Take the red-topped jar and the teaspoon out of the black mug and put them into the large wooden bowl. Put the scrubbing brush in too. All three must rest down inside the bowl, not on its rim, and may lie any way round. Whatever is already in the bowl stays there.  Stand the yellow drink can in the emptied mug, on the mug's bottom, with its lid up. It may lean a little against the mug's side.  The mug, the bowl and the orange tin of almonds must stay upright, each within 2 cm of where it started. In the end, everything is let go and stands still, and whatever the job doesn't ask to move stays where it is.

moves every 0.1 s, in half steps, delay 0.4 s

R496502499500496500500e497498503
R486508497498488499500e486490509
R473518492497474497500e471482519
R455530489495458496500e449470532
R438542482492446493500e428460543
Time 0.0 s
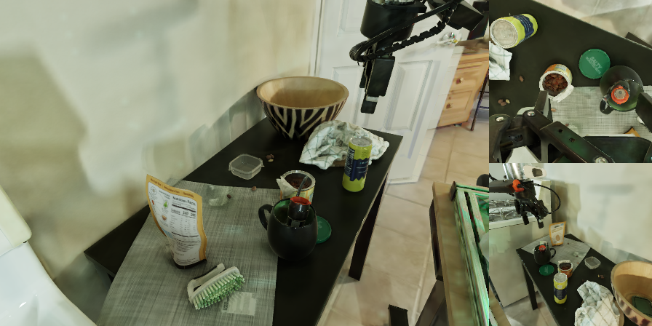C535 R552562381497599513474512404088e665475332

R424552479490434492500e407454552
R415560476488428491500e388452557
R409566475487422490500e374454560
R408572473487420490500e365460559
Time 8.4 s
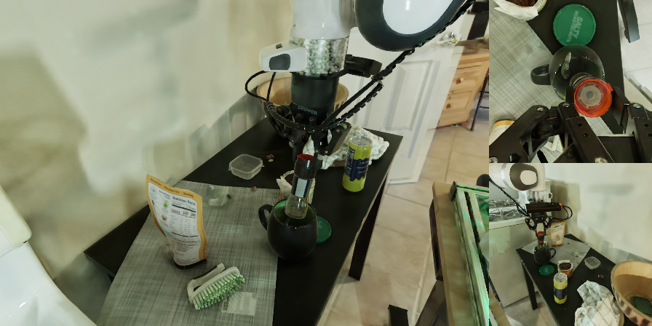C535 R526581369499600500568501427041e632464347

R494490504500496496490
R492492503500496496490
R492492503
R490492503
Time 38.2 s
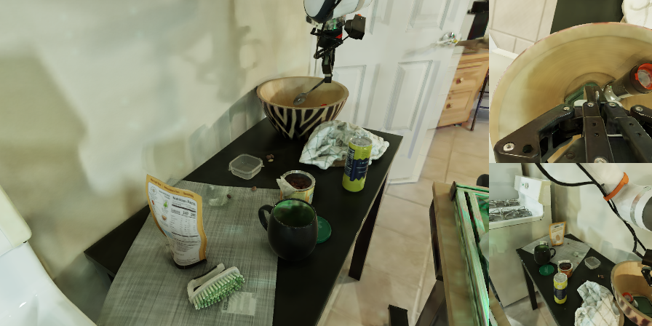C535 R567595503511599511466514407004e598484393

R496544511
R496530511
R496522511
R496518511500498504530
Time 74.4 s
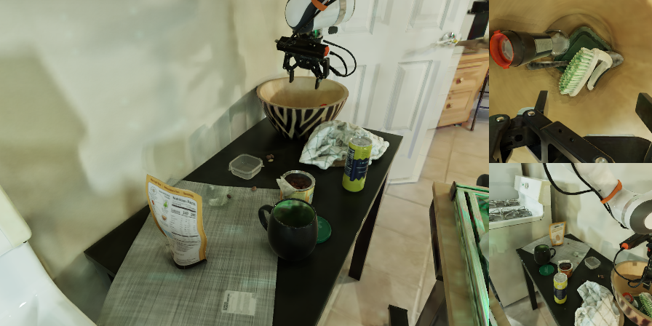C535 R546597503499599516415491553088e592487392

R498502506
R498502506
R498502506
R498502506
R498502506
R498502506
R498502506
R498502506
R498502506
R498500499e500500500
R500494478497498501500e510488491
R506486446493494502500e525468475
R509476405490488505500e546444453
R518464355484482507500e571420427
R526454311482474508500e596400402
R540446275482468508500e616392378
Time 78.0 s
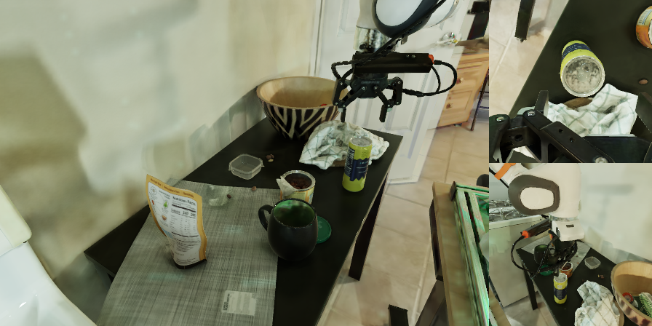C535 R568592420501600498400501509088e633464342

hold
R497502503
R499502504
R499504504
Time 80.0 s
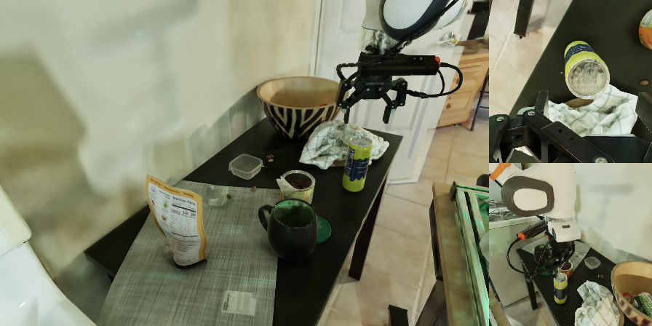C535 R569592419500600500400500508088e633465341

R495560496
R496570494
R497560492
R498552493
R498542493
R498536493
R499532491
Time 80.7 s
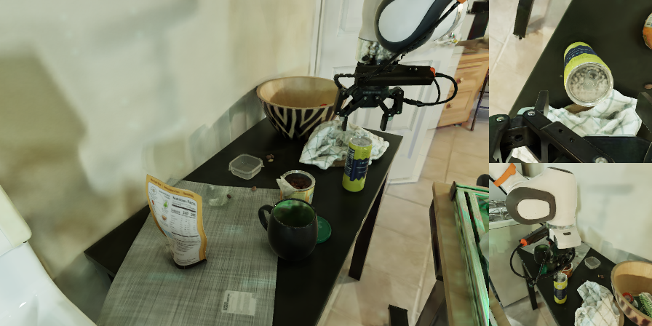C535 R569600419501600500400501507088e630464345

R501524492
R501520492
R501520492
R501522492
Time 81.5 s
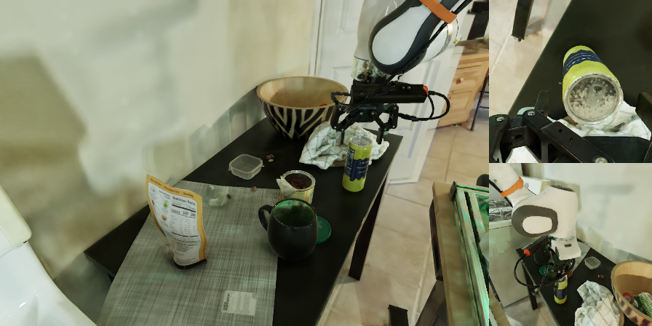C535 R568607420501600499400501507088e624464352

R501504492
R501502492
R501502492
R501500492
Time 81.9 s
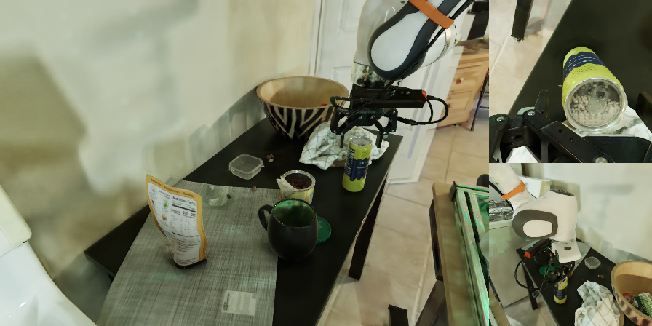C535 R569610420501600499400501507088e623464354

R500498494
R500496496
R499494497
R501494498
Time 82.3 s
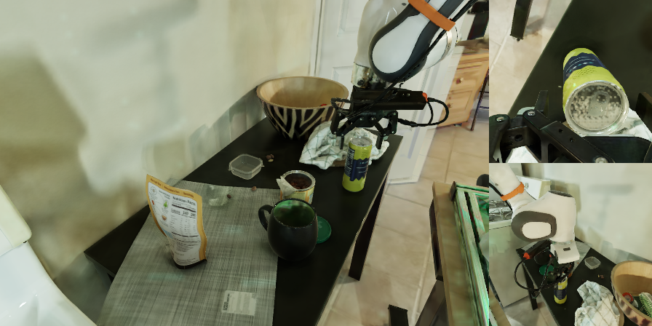C535 R569610419500600500400500507088e623464354

R501494498
hold
hold
hold
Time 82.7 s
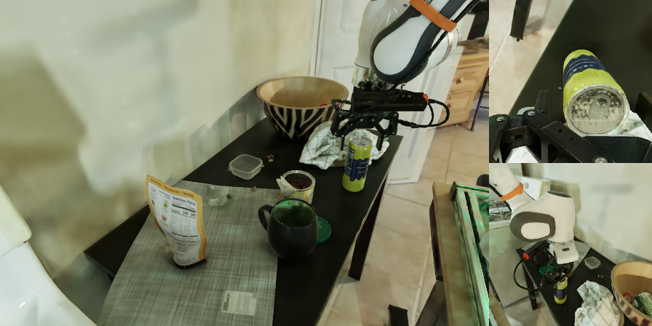C535 R569610419500600500400500507088e623464353

hold
hold
hold
R500502500498500499460
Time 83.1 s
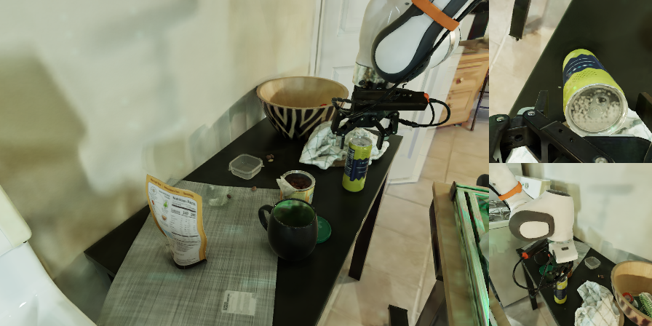C535 R569610418500600501400500508088e623464353

R500502500498500499460
R500502500498500499460
R500502500498500499460
R500502500498500499460
R500502500498500499460
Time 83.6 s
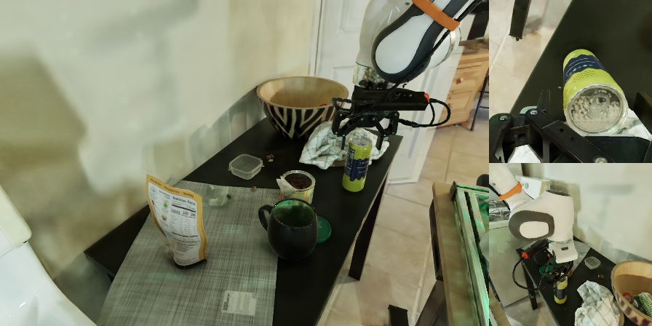C535 R569610418500600501400500508075e623464353

R500502500498500499460
R500502500498500499460
hold
hold
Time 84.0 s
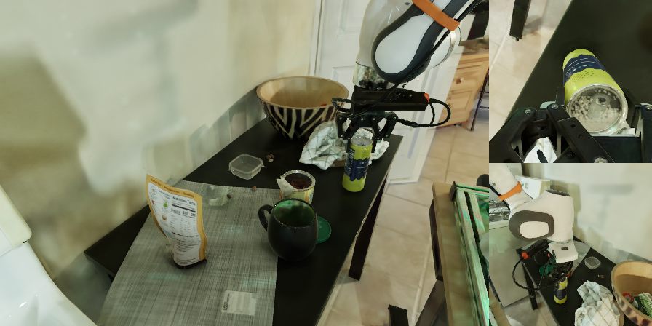C535 R569610418500600501400500508058e623464353

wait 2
R498484499
R498466499500498500490
R491446495500496500490
R483428494503494503490
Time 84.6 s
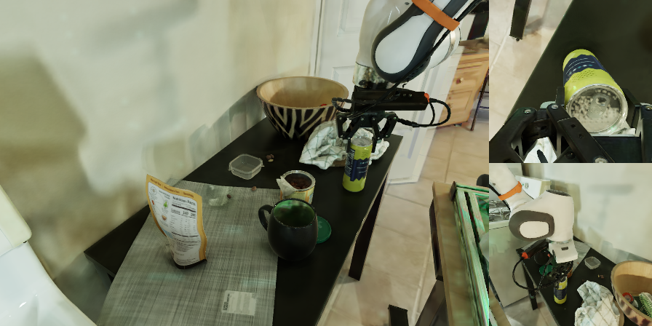C535 R569610418500600500400500508058e624464352

R472414485505492504490
R463408475507492505490
R451412460507490505490
R442418450507490505490
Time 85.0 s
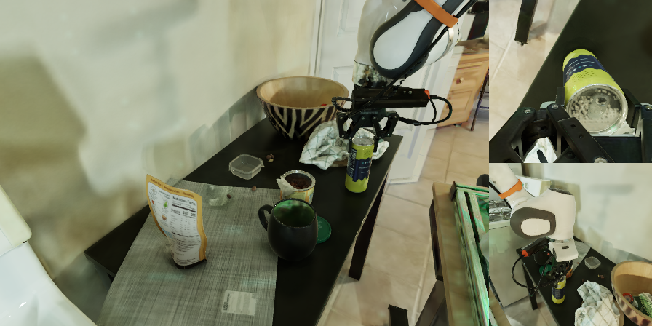C535 R569607417503600497400503507058e625464350

R441428447507492505490
R439432446507494505490
R439434446507494505490
R439434446507494505490
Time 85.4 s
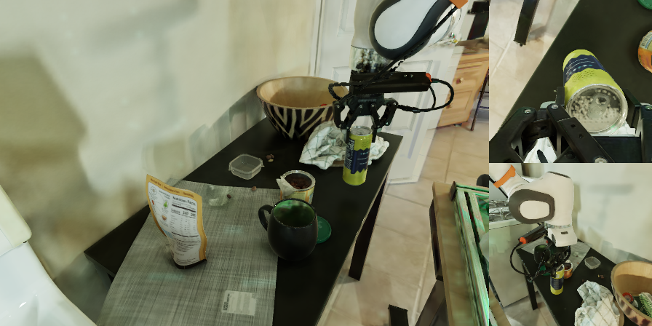C535 R563597411502600497400502502058e630464344

R437434446507494505490
R436436445507494505490
R434436444507494505490
R432442444507494505490
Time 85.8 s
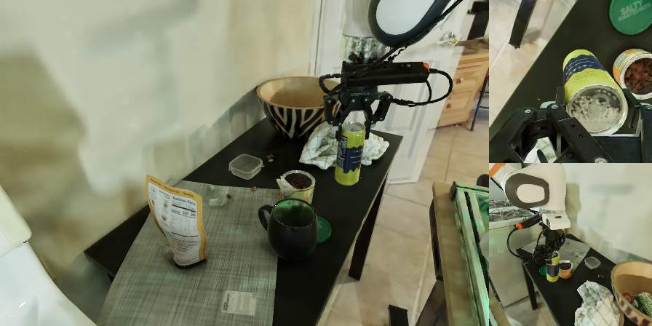C535 R555591401502600497400502497058e634465339

R431446441505494504490
R431450441505494504490
R429456440505494504490
R427462440505494504490
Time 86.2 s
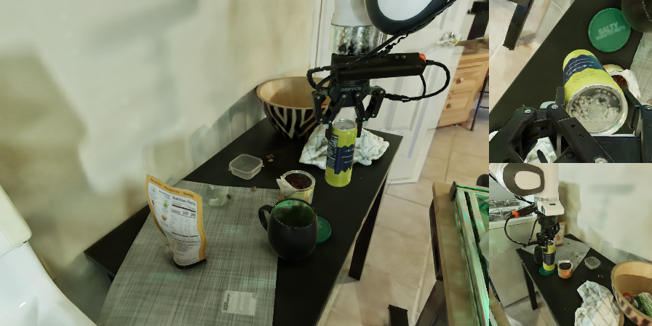C535 R546584392502600498400502492058e636465336

R425468439505494504490
R425476443503494503490
R430482449
R436486460501498503490
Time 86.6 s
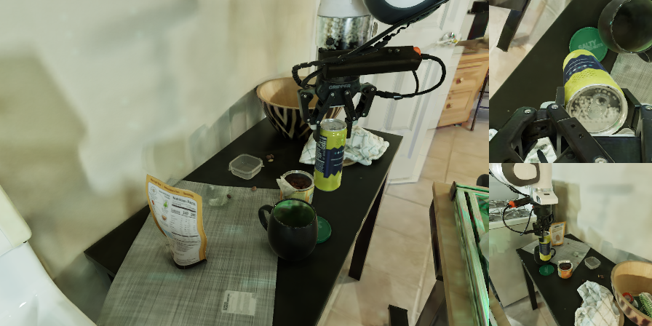C535 R538579381501600499401501487058e636465335

R444486468
R451486477501498503490
R458486482
R463486486
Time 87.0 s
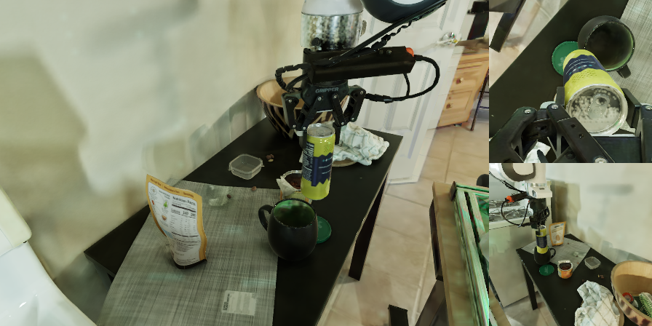C535 R530578372501600500401501484058e634465336

R466486487
R468486490
R469486490502500505490
R469486490
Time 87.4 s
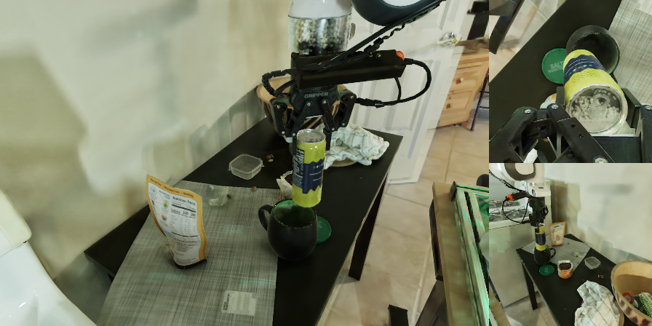C535 R525578368502600499402501482058e631465337

R472486494
R475486497
R478486500502502505490
R480486503502502505490
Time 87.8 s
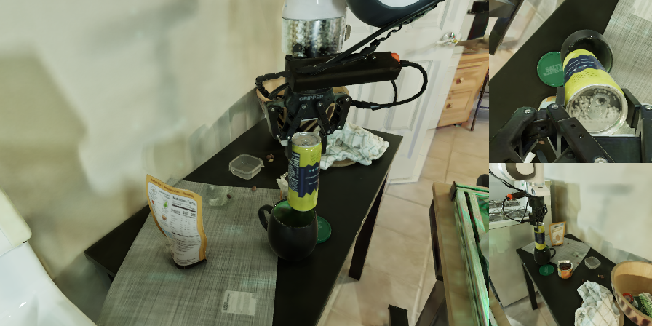C535 R523578365502600499402502481058e629465338

R480486503502502505490
R481488504
R488492504
R493496506
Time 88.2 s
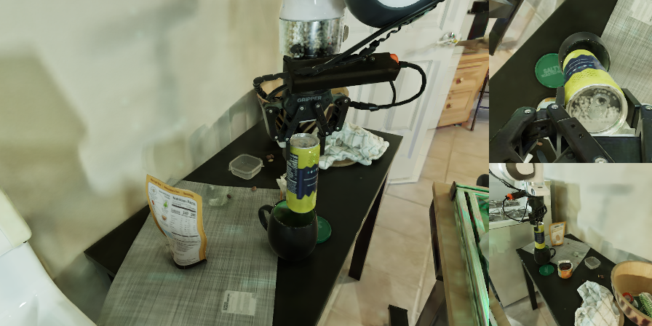C535 R522578365502600499402501481058e629465338

R497500507
R500502506
R500502506
hold
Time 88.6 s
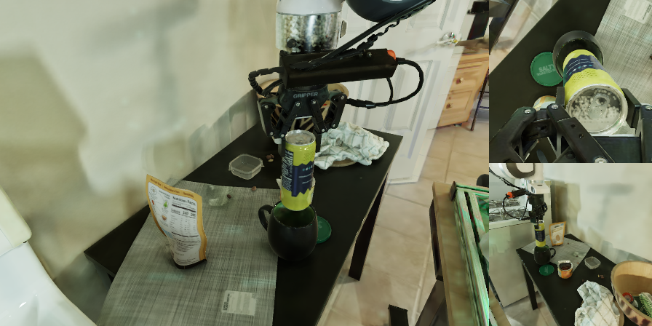C535 R520576364500600500402500481058e629465338

hold
hold
hold
hold
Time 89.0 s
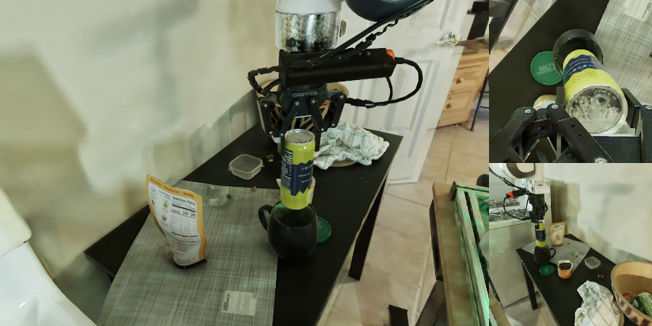C535 R520576365500600500402500482058e629465338

hold
R502524501
R501548498
R503572499
R507588498
R508594501
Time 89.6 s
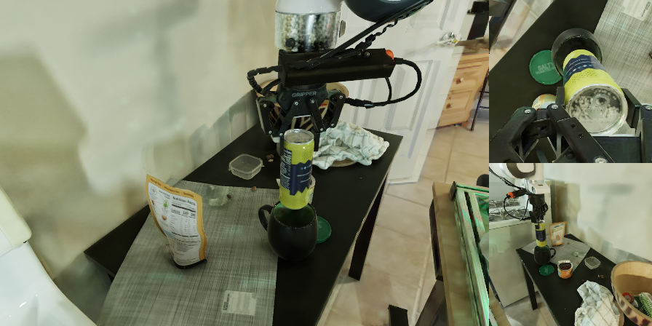C535 R520576365499600500402499482058e628465339

R508592501
R506566502
R506558502
R506550502
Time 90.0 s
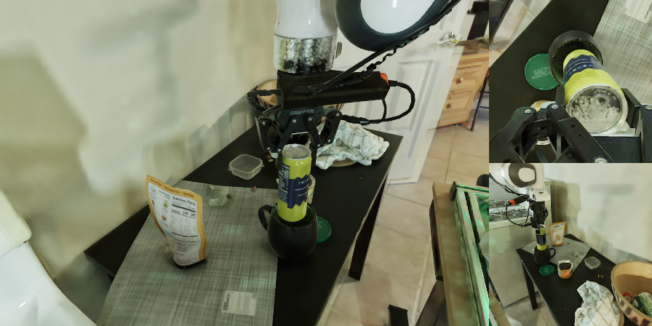C535 R519587364499600499402499481058e623465341

R506548502
R508540501
R508536501
R508530501
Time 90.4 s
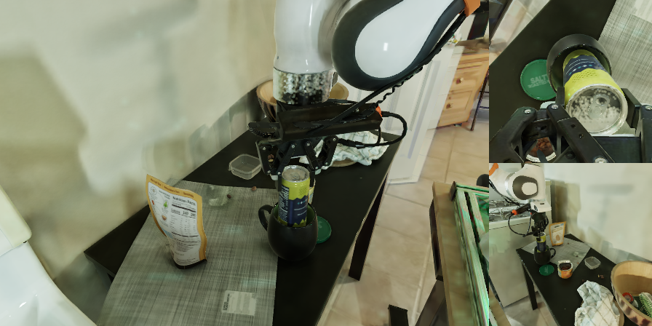C535 R519596364499600499402499481058e617465345

R510528502
R510526502
R510524502
R510524502
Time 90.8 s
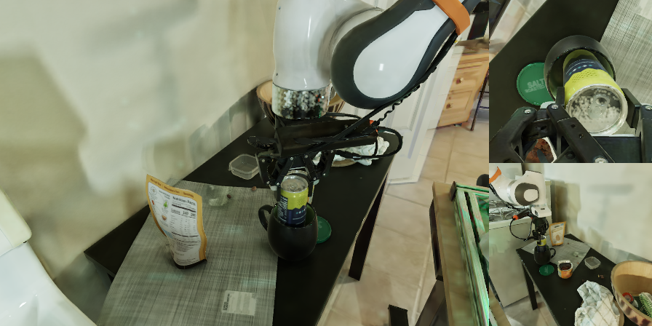C535 R519602364499600499402499481058e613466347

R510524502
R512520502
R513514501
R513510501
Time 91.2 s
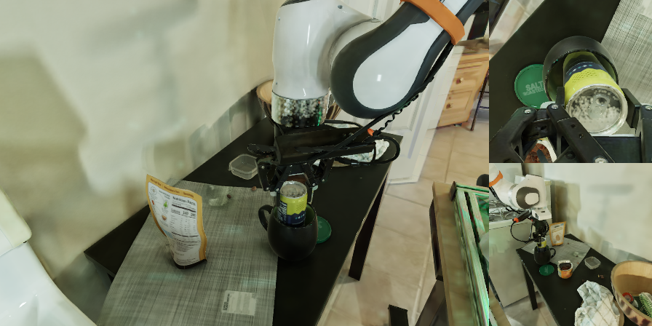C535 R519605364499600499402499481058e611466349

R513506501
R513506501
R513506501
R511506500
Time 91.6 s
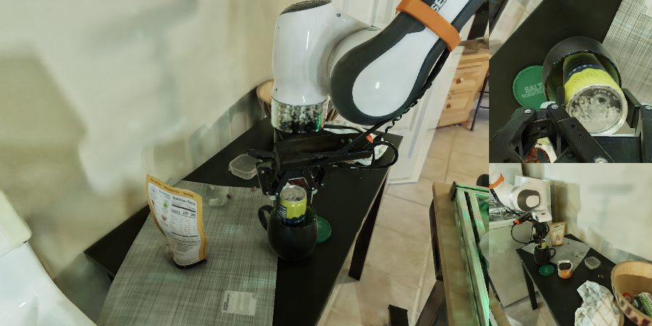C535 R519606364499600498402499481058e609466350

R510504502
R508504501
R508504501
R508504501
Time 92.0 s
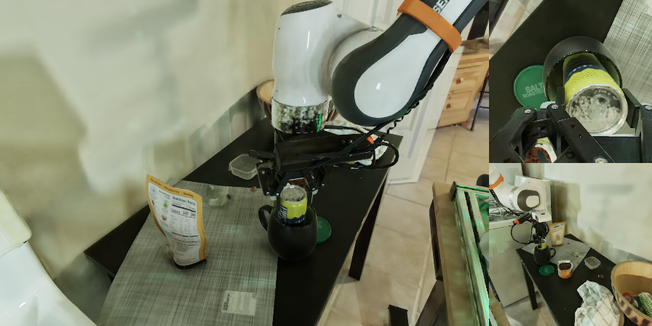C535 R519607364499600499402499481058e609466350

R508504501
R509504499
R507504498
R507504498
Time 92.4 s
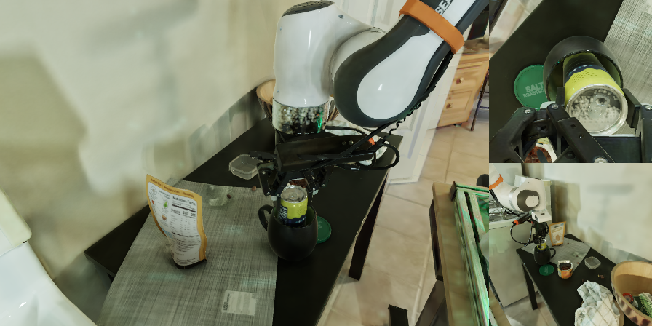C535 R519607364499600500402499482058e609466350

R507502498
R507502498
R507502498501500498525
R507502498501500498525
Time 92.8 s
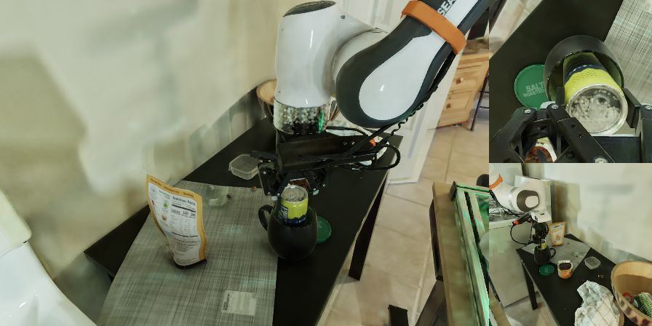C535 R519607365499600500402499482058e610466350

R505502498501500498525
R498498499501500498517
R487492499500500500508
R485490501
R485490501
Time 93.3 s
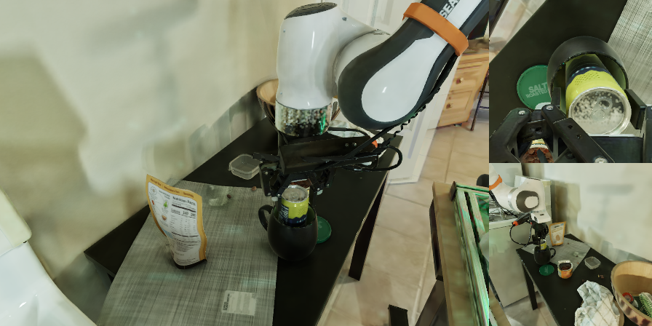C535 R522608364500600500402500481075e610466350

R487492499
R492494499
hold
hold
